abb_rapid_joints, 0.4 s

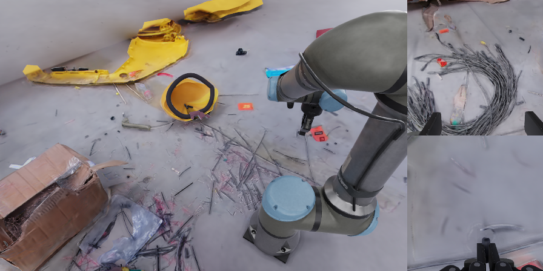R joints -152 -94 -131 -46 89 -76, 65 -799 42, 0 0 -100, 24 -97 0, 8. L joints -46 -53 -109 -85 71 41, 378 433 435, 52 0 -86, -2 -100 -2, 87. Camera -16 7 795, 39 -56 -73, -83 -56 -1
T_ROB_R: MoveAbsJ [-152.5,-94.0,-131.2,-46.2,88.8,-76.2], vmax, fine, tool0;
T_ROB_R: g_MoveTo 7.6;
T_ROB_L: MoveAbsJ [-46.5,-53.0,-108.9,-84.7,71.0,40.5], vmax, fine, tool0;
T_ROB_L: g_MoveTo 87.3;

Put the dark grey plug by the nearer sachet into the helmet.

T_ROB_R: MoveAbsJ [-151.5,-93.6,-130.7,-46.5,89.0,-75.2], vmax, fine, tool0;
T_ROB_R: g_MoveTo 0.3;
